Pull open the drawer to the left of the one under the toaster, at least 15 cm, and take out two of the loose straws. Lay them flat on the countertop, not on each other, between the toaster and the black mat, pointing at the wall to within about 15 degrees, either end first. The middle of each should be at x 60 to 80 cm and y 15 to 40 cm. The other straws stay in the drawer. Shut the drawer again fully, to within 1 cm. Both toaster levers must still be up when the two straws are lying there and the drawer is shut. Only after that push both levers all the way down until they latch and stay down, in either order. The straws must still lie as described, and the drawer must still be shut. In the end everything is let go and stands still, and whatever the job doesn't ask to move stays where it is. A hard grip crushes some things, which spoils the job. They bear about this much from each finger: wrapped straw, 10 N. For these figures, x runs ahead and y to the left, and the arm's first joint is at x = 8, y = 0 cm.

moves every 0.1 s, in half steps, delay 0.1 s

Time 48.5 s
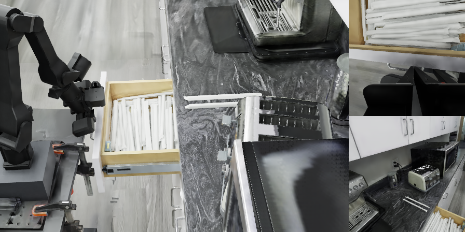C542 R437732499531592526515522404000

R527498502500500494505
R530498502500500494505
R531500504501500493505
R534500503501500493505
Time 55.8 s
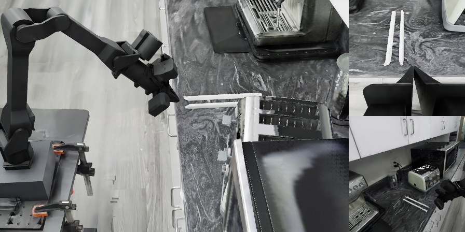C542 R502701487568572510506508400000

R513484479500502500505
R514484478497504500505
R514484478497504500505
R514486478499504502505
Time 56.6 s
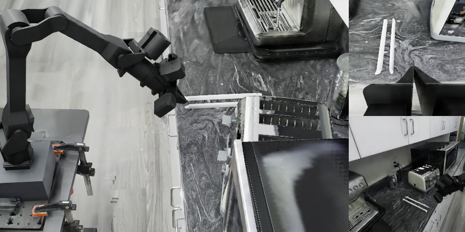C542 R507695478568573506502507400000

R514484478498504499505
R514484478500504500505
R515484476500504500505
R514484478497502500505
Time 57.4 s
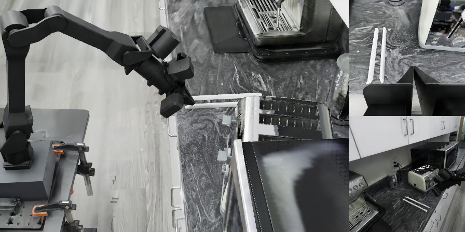C542 R512689470568573502497505400000

R514484478497504500505
R513484476499504502505
R515484476499504502505
R513488479499502502505
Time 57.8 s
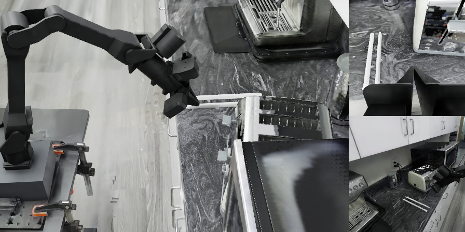C542 R515686466569573499495504400000

R512488484498502499505
R510490482498502499505
R513488479497502500505
R513486476499504502505
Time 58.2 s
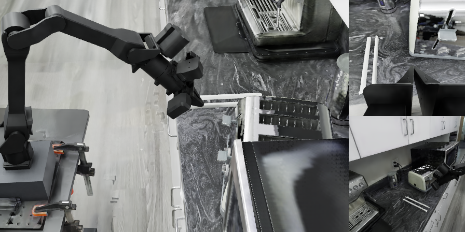C542 R518684462569572497493503400000

R514486478499504502505
R514488478499504502505
R514486478497504500505
R511488478497502500505
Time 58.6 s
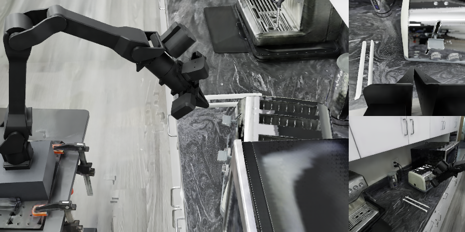C542 R520681457568573495490502401000

R510490482500502500505
R509490484500502500505
R509490484499502502505
R510492485499502502505
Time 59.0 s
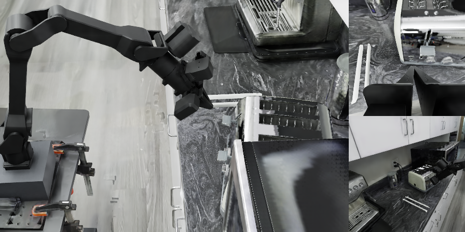C542 R522678454568573493488502401000

R509492487500502500505
R508494488500502500505
R506494490499502502505
R505496491499502502505
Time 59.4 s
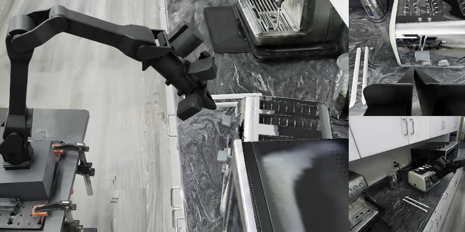C542 R524677451568573492487501401000

R505496491500502500505
R505496491498502499505
R504496493497500500505
R504498493499500502505
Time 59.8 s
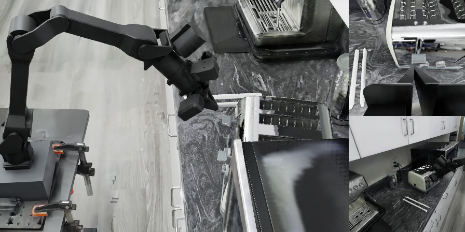C542 R525676450568572491486500401000

R505496494500500500505
R505496494500502500505
R505498494500502500505
R504498493499500502505
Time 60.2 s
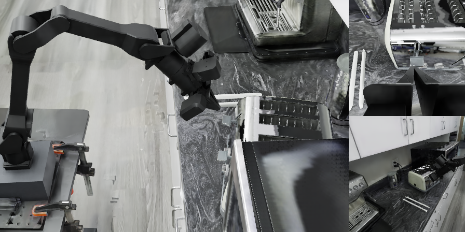C542 R526675449568572490485500401000

R504496493499500502505
R504496493500502500505
R504498493500502500505
R502498494500500500505
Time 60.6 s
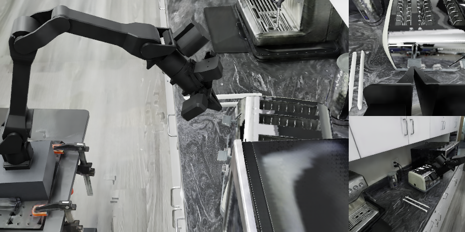C542 R527674447568573489485500401000

R503498497500500500505
R500502500500500500505
R500500500500500500505
R500502500499500502505
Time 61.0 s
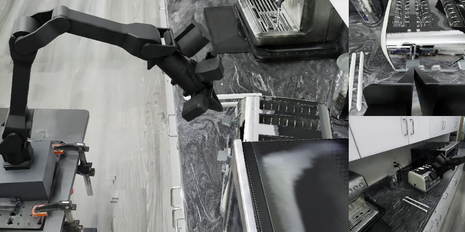C542 R527674447568573489484500401000

R502498501500500500505
R500502500500500500505
R500502500500500500505
R500502500499500502505
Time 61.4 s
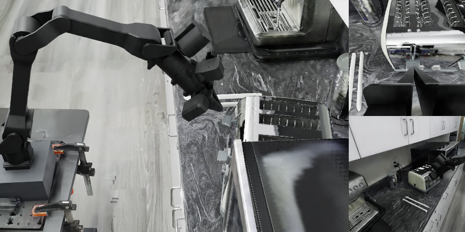C542 R527674447568573489484500401000

R500500500500500500505
R500500500500500500505
R500500500500500500505
R500498500500500500505
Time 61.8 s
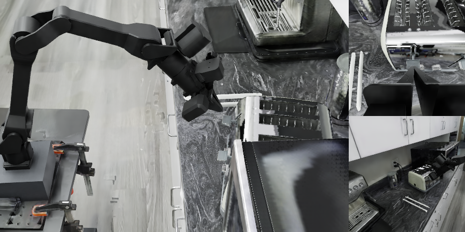C542 R527674447568573489484500401000

R500500500500500500505
R500500500500500500505
R508506497500500500505
R521510494500500500505
R528512492500500500505
R524510491500500500505
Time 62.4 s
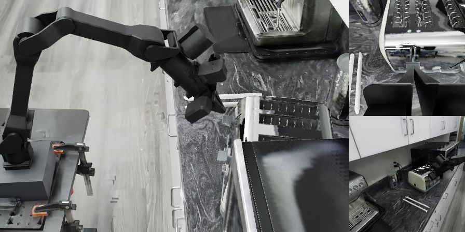C542 R530675446568573489484500401000

R512518495500500500505
R504524501500500500505
R500532500500500500505
R499532502500500500505
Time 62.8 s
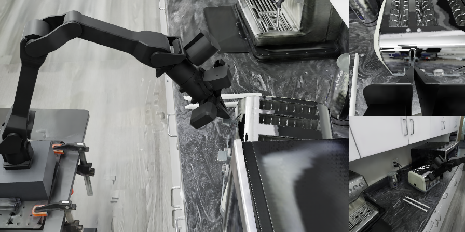C542 R532679445568572489484500401000

R498534499500500500505
R500524500500500503505
R500526500500500503505
R501530498500502500505
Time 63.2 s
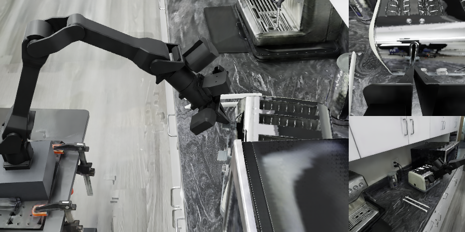C542 R532683445568572489484500401000

R498536499500502500505
R497538500500500503505
R498536499500500503505
R498526499500500503505
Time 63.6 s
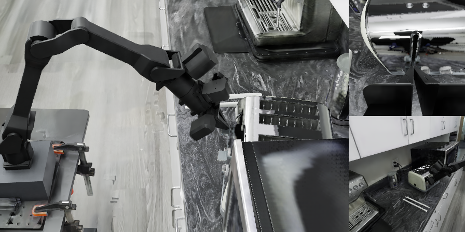C542 R532688445569572489484500401000

R498520499499500502505
R498516499500500500505
R499520502502500501505
R499520502500500503505
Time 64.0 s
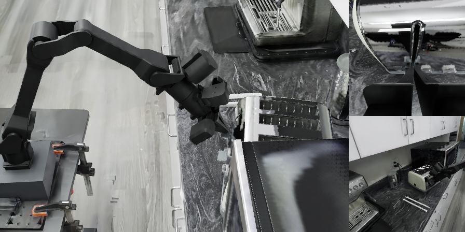C542 R532691445569572489484500401000

R498514499499500502505
R497508500499500502505
R498496499500500503505
R498484499502500501505
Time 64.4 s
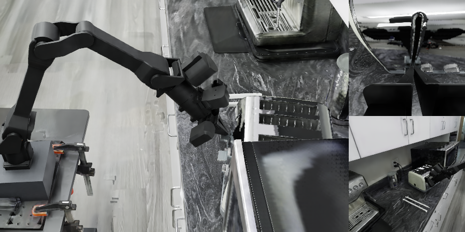C542 R532693445568572489484500401000

R488466471500500500505
R476456442500500500505
R475446425500500500505
R479448426500500500505
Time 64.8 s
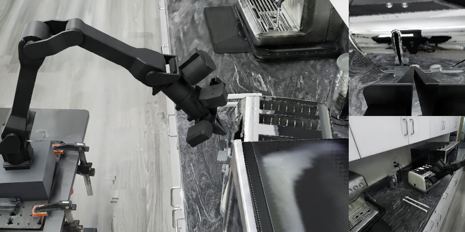C542 R529685435568573489483500401000

R486446424500500500505
R492446424500500500505
R495446424500500500505
R498446424500500500505
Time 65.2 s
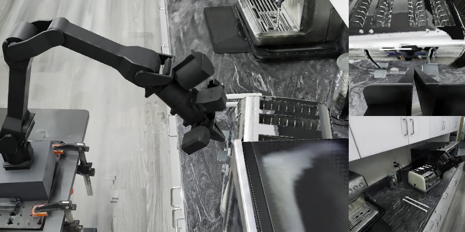C542 R527674420568573489483500401000

R501480453500500500505
R500512484500500500505
R502532504500500500505
R502532501500500500505
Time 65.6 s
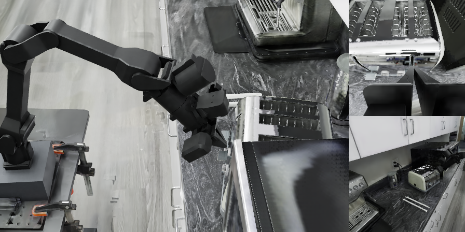C542 R527674415568573489484500401000

R501528498500500500505
R500528500500500500505
R499530502500500500505
R498532499500500500505
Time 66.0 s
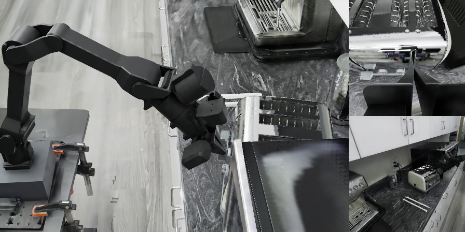C542 R527679415568572489484500401000

R500532500500500500505
R500532500502500501505
R498534499500500503505
R498534499500500503505
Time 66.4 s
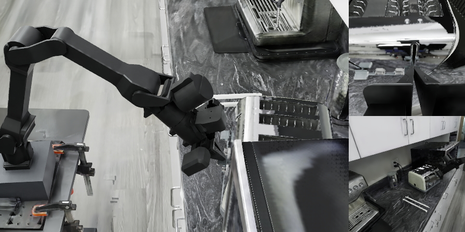C542 R527683415568572489484500401000

R498536499499500502505
R499536502500500500505
R497534500502500501505
R499522502502500501505
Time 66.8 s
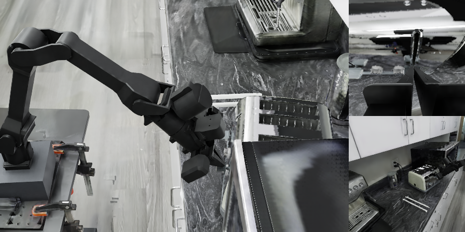C542 R527689415569572489484500401000

R500516500500500503505
R500516500500500503505
R498518499499500502505
R499520502500500500505
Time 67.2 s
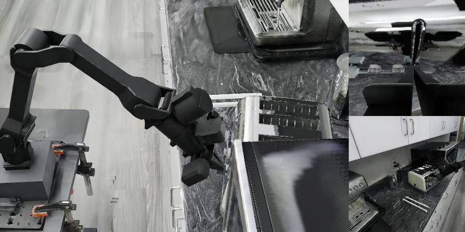C542 R527692415568572489484500401000

R497514500502500501505
R497508500502500501505
R499494502499500502505
R497484500500500503505
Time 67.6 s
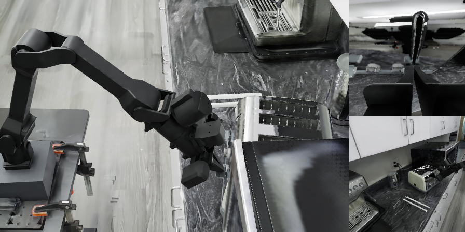C542 R527693415569572489484500401000

R487468502502500501505
R475462505502500501505
R483472504500500500505
R494490500498500499505
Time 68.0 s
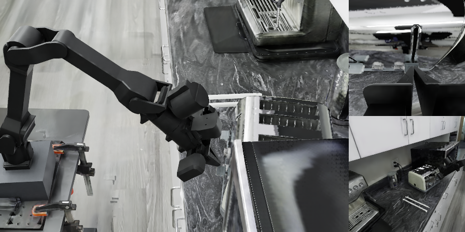C542 R524687415568573489484500401000

R500502500500500500505
R498502499500500500505
R502498501500500500505
R500500500500500500505
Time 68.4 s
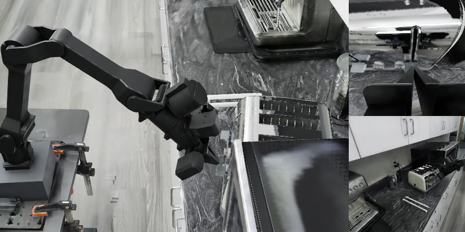C542 R524687415568573489484500401000

R501500498500500500505
R498502499500500500505
R500500500500500500505
R500500500500500500505
R502498501500500500505
R500500500500500500505
R500500500500500500505
R486488501502500501539
R472474505502500501539
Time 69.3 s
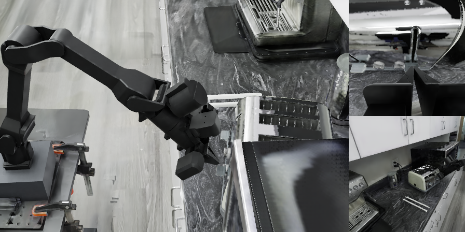C542 R523686415567573489484500401014

R455454509500500503526
R445444511
R440436511500500503500
R437436511502500504500
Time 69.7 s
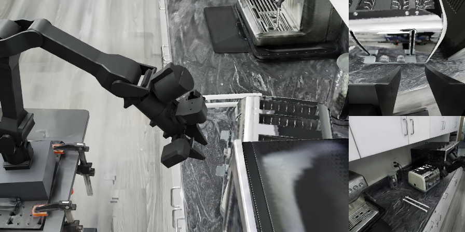C542 R513675417566574490484501401040

R436436513500500506500
R436434513
R462460507
R487484502
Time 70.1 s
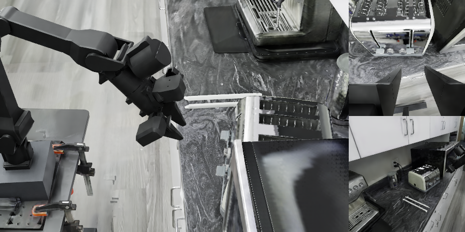C542 R502664419565576490484501401040

hold
hold
hold
hold
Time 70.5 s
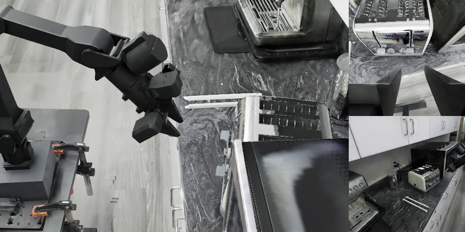C542 R502663419565576490484501401040

hold
hold
hold
hold
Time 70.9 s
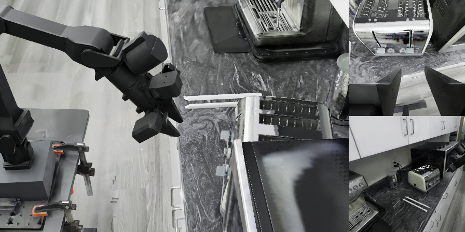C542 R502663419565576490484500401040

hold
hold
hold
hold
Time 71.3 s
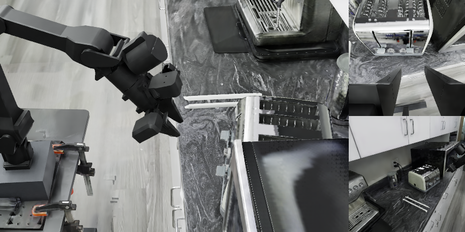C542 R502663419565576490484500401040

done
